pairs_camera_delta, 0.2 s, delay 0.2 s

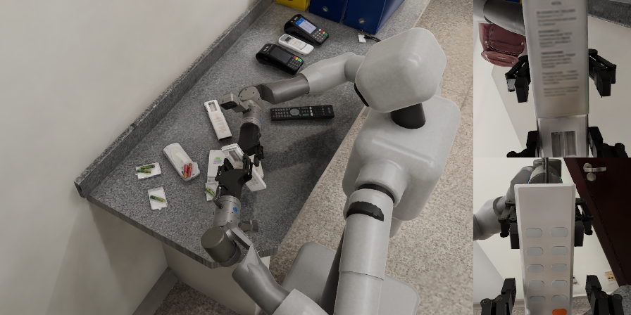R 18 19 1255, -12 71 -69, -89 22 39, 64. L -1 8 1211, 12 -71 70, -90 22 38, 45. Camera 1169, 0 -63 -77

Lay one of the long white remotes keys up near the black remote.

R: position x=+2 y=+5 z=-3 rotation rx=-0.1 ry=+0.1 rz=-0.6 grip=-33 | L: position x=+0 y=+0 z=+0 rotation rx=+0.0 ry=+0.0 rz=-0.1 grip=-14
